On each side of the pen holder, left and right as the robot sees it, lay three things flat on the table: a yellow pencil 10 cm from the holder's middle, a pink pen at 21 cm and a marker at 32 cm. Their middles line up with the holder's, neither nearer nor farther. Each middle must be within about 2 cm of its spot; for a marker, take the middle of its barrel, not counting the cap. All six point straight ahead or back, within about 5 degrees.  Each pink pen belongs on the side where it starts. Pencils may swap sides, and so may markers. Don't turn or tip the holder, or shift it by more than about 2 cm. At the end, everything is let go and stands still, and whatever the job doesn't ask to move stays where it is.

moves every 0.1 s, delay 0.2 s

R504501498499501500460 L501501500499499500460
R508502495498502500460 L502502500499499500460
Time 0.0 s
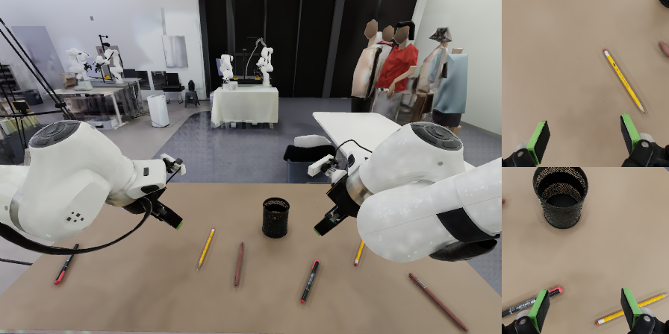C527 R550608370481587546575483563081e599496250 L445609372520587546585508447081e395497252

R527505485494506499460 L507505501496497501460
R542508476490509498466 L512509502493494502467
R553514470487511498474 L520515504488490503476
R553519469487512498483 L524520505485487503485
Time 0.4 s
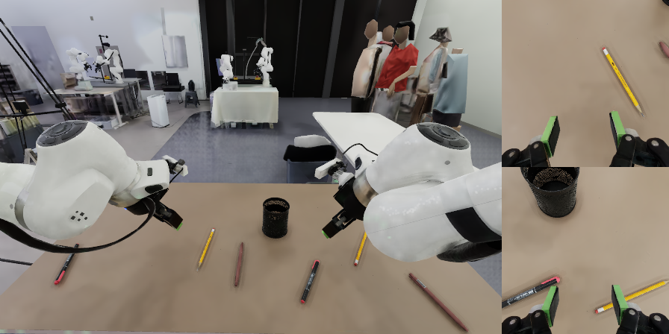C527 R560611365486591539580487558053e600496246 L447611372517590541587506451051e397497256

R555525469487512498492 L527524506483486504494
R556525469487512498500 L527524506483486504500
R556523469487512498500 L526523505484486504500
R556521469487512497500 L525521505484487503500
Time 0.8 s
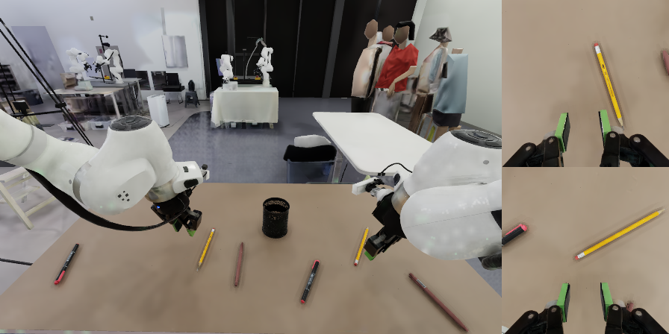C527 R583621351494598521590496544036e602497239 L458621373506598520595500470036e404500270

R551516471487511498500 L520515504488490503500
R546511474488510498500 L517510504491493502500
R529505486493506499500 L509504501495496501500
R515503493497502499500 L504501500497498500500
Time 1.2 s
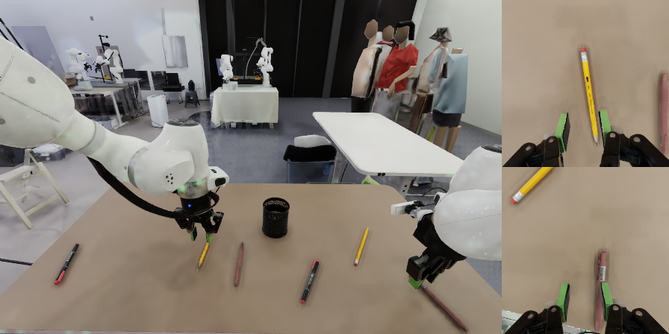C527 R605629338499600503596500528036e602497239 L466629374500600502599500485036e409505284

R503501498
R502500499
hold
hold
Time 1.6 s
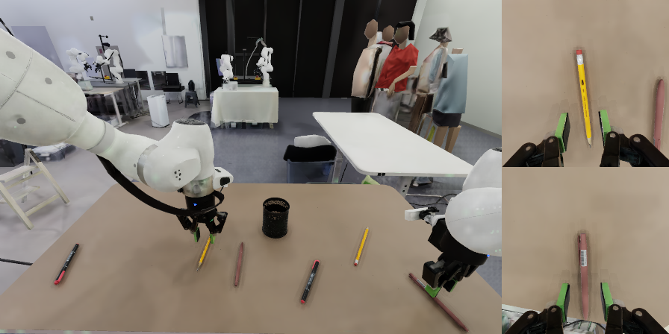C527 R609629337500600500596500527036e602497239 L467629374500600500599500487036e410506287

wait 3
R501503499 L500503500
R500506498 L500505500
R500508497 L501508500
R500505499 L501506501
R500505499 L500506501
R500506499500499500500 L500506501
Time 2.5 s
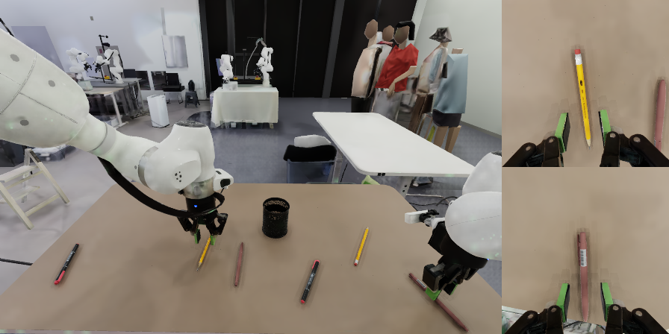C527 R609631336500600500596500527036e602496241 L467631374500600499599499487036e410506288

R499508499 L500508501
R499508500 L500509501
R499508500 L499508501
R499508500 L499508502
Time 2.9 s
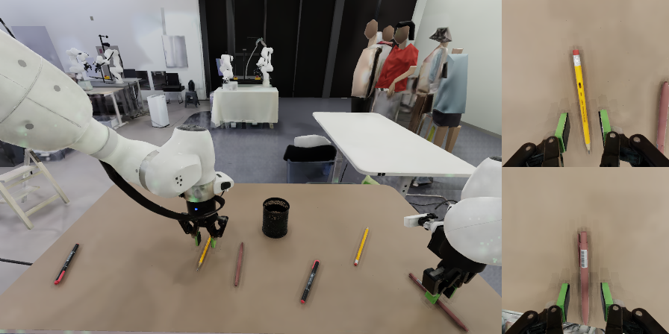C527 R609634335500600500596500528036e602496242 L467633374501600499599499487036e410507289

R499506501 L500507502
R499505501 L500506502
R499505501 L500506501
R499506501 L499506502
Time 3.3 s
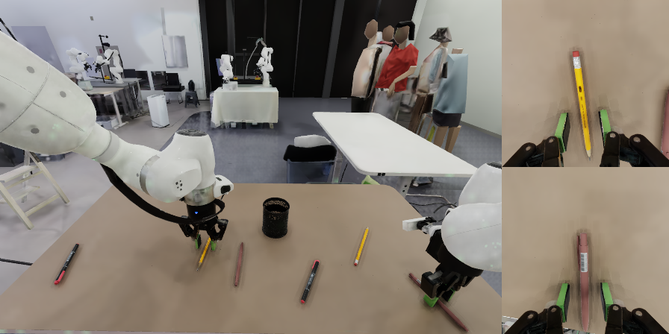C527 R609636335500600500596500528036e602496245 L467636374501600499599499487036e411508290

R499506501 L500507501
R499508500 L500506502
R500500500 L500500500
R500500500
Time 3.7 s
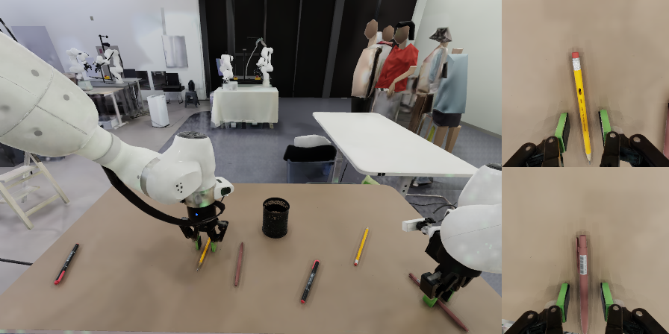C527 R609637336500600500596500528037e602496246 L467637374500600499599500487036e411508291

hold
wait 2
L499502501
L499504501
L499506501
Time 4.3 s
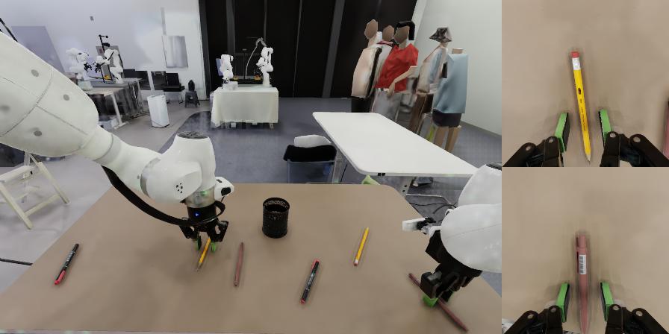C527 R609637336500600500596500528037e602496246 L467637374500600499599500487036e411508291

L499508501
L500500500
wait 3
R500499500500500500464 L500500500500500500464
R500497500500500500464 L500499500500500500464
R500498500500500500466 L500499500500500500467
R500499499500500500475 L500500499500500500476
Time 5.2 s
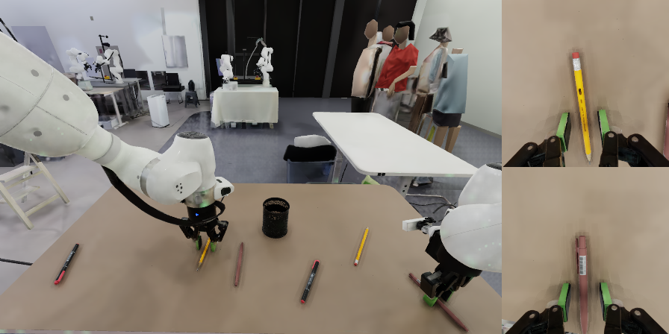C527 R609636336500600500596500528025e602496246 L467637374500600500599500487024e411508290

R500499499500500500484 L500501500500500500485
R500499499500500500491 L499501500500500500494
R500499499500500500491 L499501500500500500494
R500499499500500500491 L499501500500500500494
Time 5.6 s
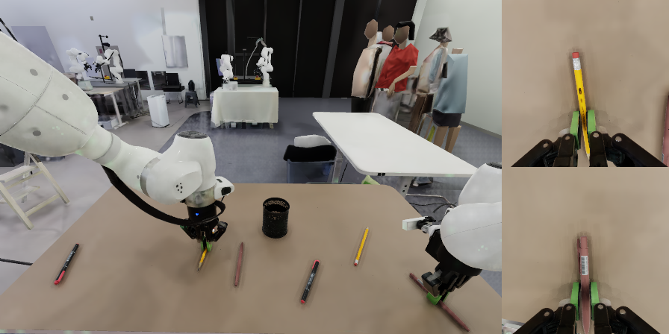C527 R609636336500600500596500528010e602496245 L467636374500600500599500487006e411508290

hold
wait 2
R500493500 L499494500
R500486500 L499487500
R495476508500501500491 L501474501
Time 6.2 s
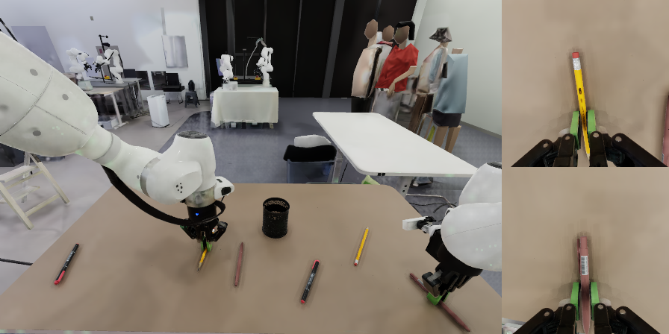C527 R609635336500600500596500528010e602496244 L467636374500600500599500487006e411507289

R490471516500502499491 L503467503
R477482534499505500491 L506478508499499500494
R469494547499507500491 L508493513499498500494
R465504556499507500491 L512503520500496500494
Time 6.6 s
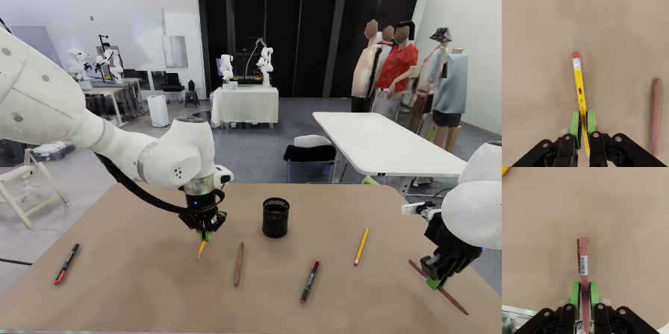C527 R605625342500600501597500524010e601496244 L468625375500600500599500488006e410506288

R466503557500507500491 L514501525500496500494
R466499554500507500491 L515497527500496501494
R466500554499508500491 L514498528500496501494
R465501555499508500491 L513499526500497501494
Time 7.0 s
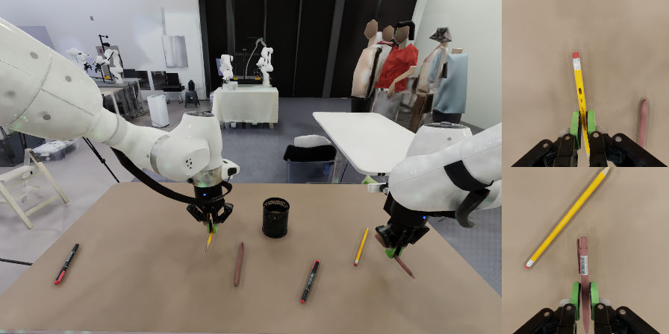C527 R590625365500600501599500514010e598497265 L473626384501600499600499494006e413510294

R466501556499507500491 L512499523500497500494
R469505549500506500491 L509502518
R473509544500506499491 L507507512500498501494
R485520526500504499491 L504517506
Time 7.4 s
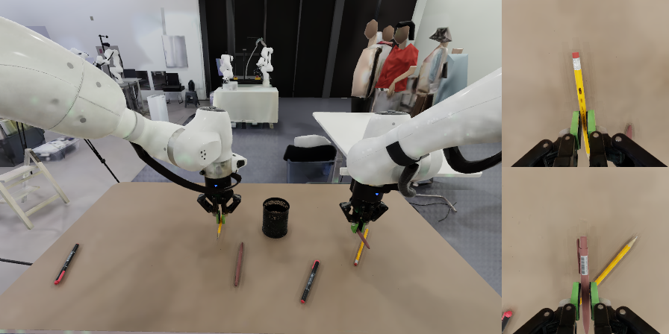C527 R576626388499600501600501503010e595503283 L477627394500600500600500498006e416516301

R493525513 L503523504
R499520503 L501518503
R499511502 L500510502
R499505500 L500501501
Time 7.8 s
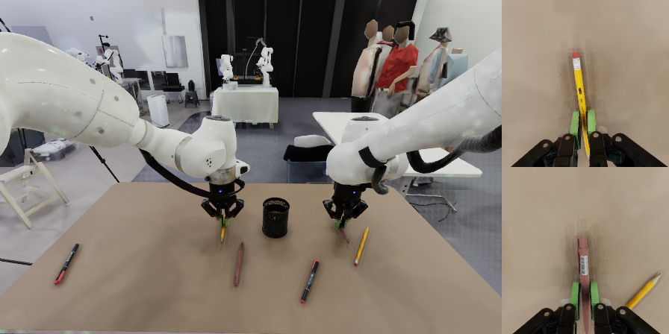C527 R572634395500600500600500500010e592508293 L478636395500600499600500499006e418519304

R499505501 L501501501
R499504501
R499503501
R499502501
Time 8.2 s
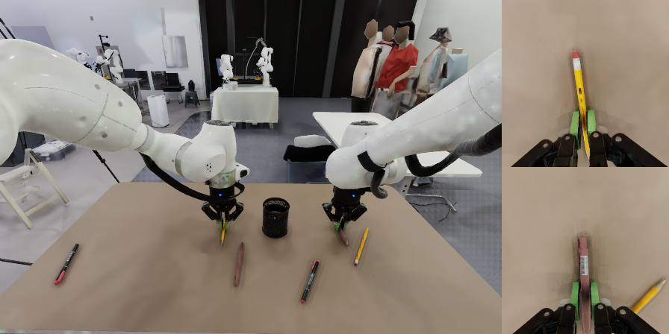C527 R572636395500600500600500500010e592509294 L478636395499600499600501499006e418520305

R499501501
R499501501
R499502501
R499502501
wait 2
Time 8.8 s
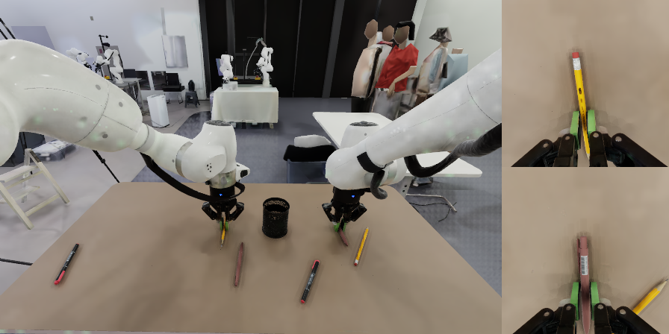C527 R572636395500600500600500499010e592509295 L478636395500600500600500499006e418520305

hold
R500500500500500500517 L500500500500500500520
R500500500500500500517 L500500500500500500520
R500500500500500500516 L500500500500500500518
R500500500500500500508 L500500500500500500510
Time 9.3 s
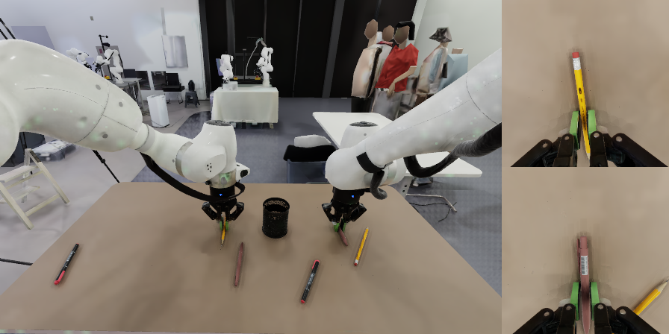C527 R572636395500600501600500499018e592509295 L478636395500600500600500499016e418520305

hold
hold
hold
R500492500500500500510 L500492500500500500510
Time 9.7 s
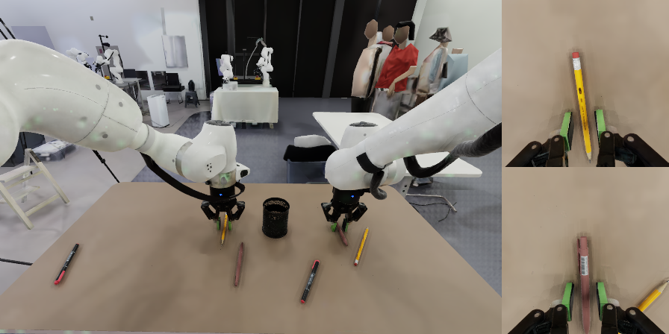C527 R572636395500600501600500499026e592509295 L478636395500600500600500499026e418520305

R500485500500500500510 L500485500500500500510
R506478496499505500508 L504478486500501500507
R511477493499510500500 L509477473
R524486490499520501500 L517487452500502499500
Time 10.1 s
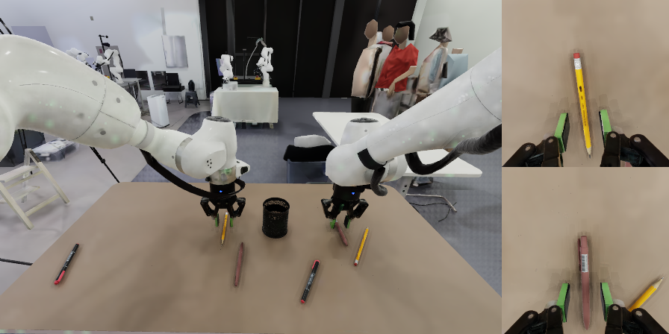C527 R572631395501600501600500496036e593507292 L479631395499600500600501499036e418518302

R533496486500528501500 L521496442500503499500
R536502485500529500500 L522503438500503499500
R531500486501528500500 L521501441500503500500
R518499491500518500500 L513499461
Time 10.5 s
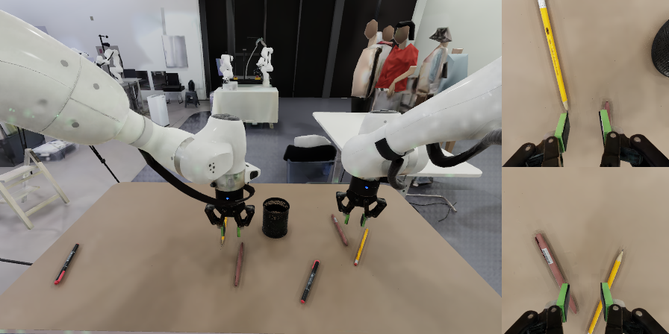C527 R585628391500600500591500460036e595504287 L488628372500600500600500494036e417511292

R511499495500508500500 L507499478
R502500498500503500500 L500500495
L499500498
L500499498
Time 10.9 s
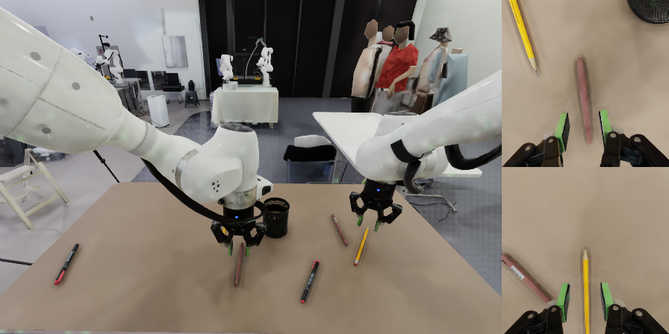C527 R590628388500600500583500444036e596503285 L492628361499600500600501493036e417507286

L500499498
hold
hold
hold
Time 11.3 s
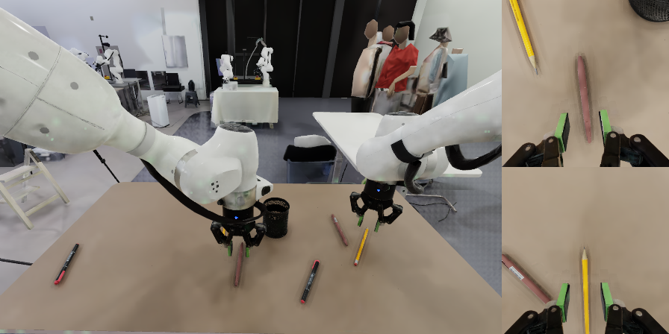C527 R590628388500600500583500444036e596503285 L492628361499600500600501493036e417507286

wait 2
R499506500 L500506500
R499512500 L500512500
R499518501 L500518500
R499518501 L501518501
R499513501 L500513502
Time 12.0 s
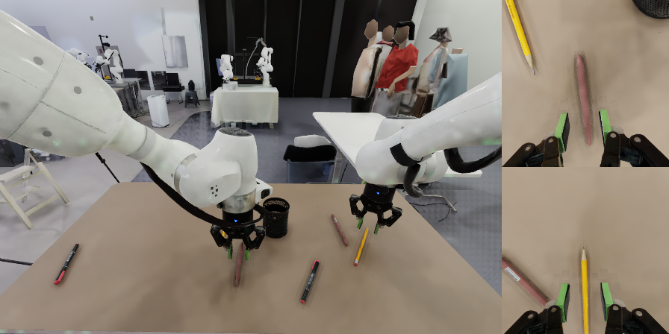C527 R590632388501600500583500444036e596504286 L492632360500600499600500493036e418508287

R499509501 L500508502
R499505501 L500505502
R500504501 L500504501
R500502501 L501503501
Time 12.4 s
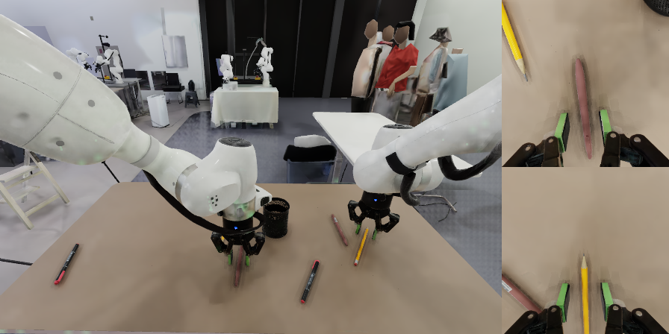C527 R590636388501600500583500444036e596505288 L492636360500600500600500493036e419509289

L500502501
hold
L500501502
L500501502
hold
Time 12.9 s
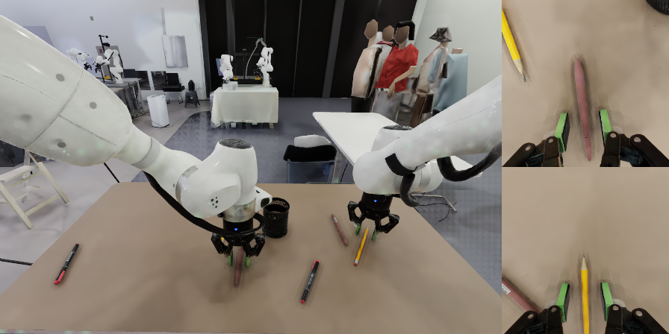C527 R590636388501600500583500444036e596505289 L492636360500600500600500493036e419509289

hold
hold
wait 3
R499500500500500500464 L500500500500501500464
R499501500500500500464 L500500500500501500464
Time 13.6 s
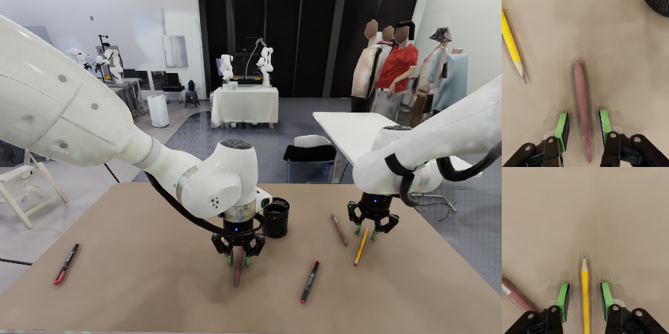C527 R590636388500600500583500444036e596505289 L492636361500600500600500493036e419510289

R500501500500500500467 L500500500500500500467
R501501499500500500475 L500500500500500500476
R501501499499500500484 L500500500500500500485
R500500499499500500492 L500500500500500500490
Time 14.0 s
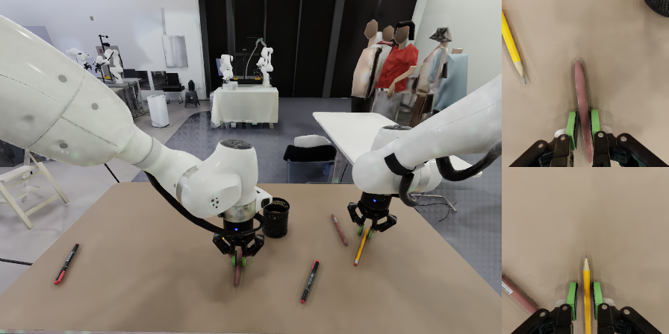C527 R590636388500600501583500444008e596505289 L492636361500600500600500493010e419510289

R500499499500500500494 L500500500500500500490
R500500499500500500494 L500500500500500500490
R500500499500500500494
R500493499 L500494500
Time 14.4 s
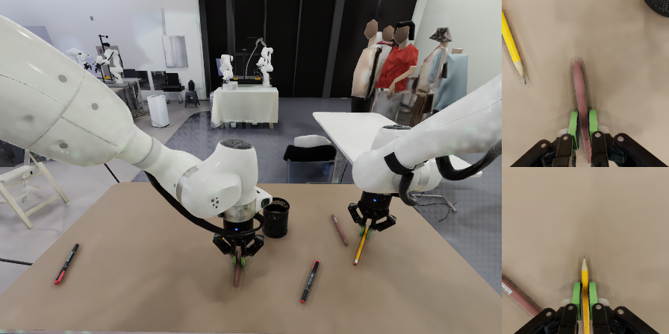C527 R590636388500600500583500444006e596505289 L492636361500600500600500493010e419509289

R500486499 L500487500
R494474502500498501494 L497475502
R489468504500496501494 L494468505
R471479511501490503494 L484479518499499499490
R457492516501484505494 L477494529
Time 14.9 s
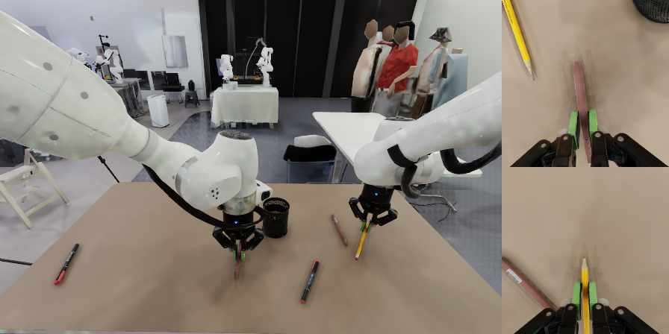C527 R588627389499600500584501446006e595504287 L491628362499600501600501493010e417508288

R445502521502481506494 L469504541499498500490
R443501525502480506494 L468501546500497500490
R442499525502480506494 L467498547500497500490
R442499524501480506494 L467499545
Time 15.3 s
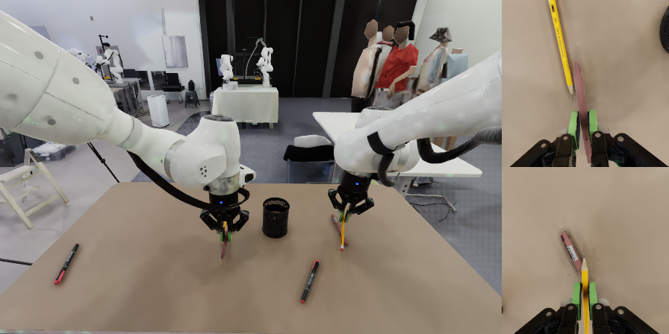C527 R567625397491600502596509472006e592507291 L479626378500600500600500496010e415509291

R454503520501484505494 L477505533499499500490
R464505516501488504494 L485509524
R481514509501493502494 L494517511
R491521505 L497522505500499499490
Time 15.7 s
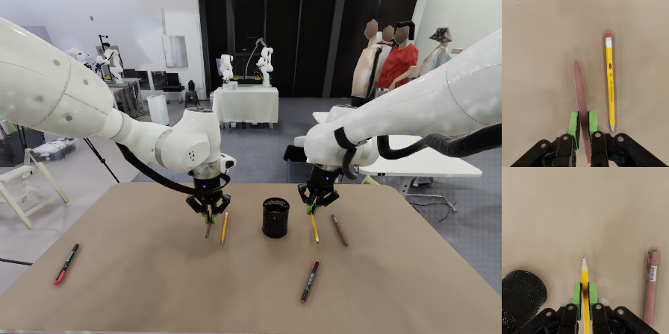C527 R546627405484599500599516497006e588513300 L467628393499600500600501498010e414513298

R499518502 L500519500
R499510501 L500511500
R499502500 L500503500
R499502500 L500502500
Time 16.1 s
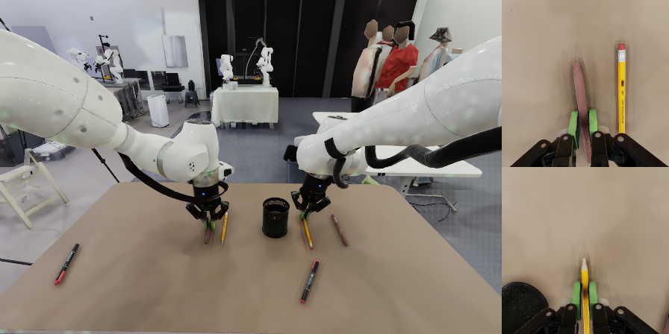C527 R544634406483599500599517499006e587516304 L467636395500600500600500499010e414516302

R499502500 L500502500
hold
hold
R498499501
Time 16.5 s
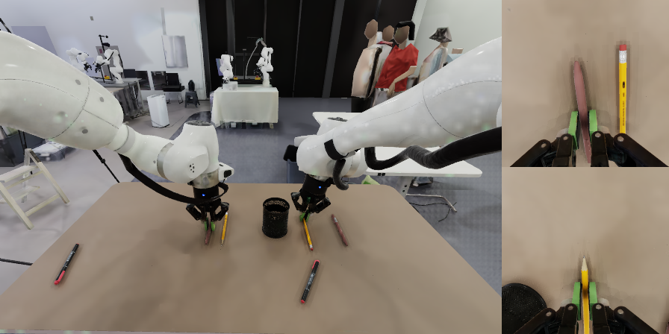C527 R545635406483599500599517499006e587516304 L467636395500600500600500499010e414516302

hold
hold
hold
hold
hold
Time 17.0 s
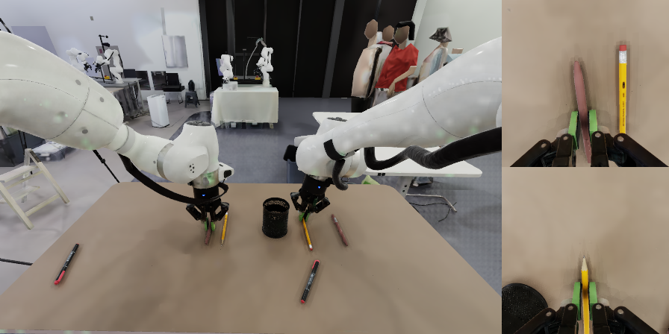C527 R544635406483599501599517499006e587516304 L467636395500600500600500499010e414516302

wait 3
R500499500500500500520 L500500500500500500516
R500498500500499500520 L500500500500500500516
R501498500500499500519 L500500500500500500516
R501499499499500500511 L500500500500500500508
hold
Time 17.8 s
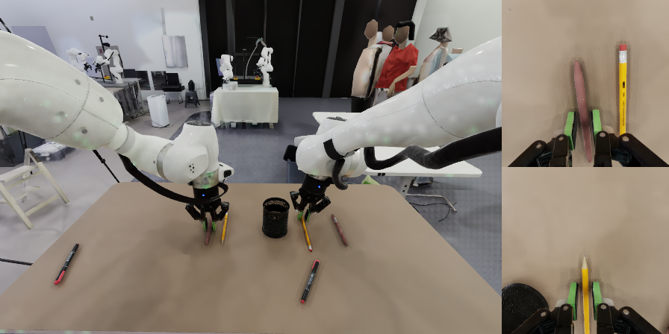C527 R544634406483599501599517499023e587516304 L467636395500600500600500499026e414516302

hold
hold
hold
R500493499500500500510 L500493500500500500510
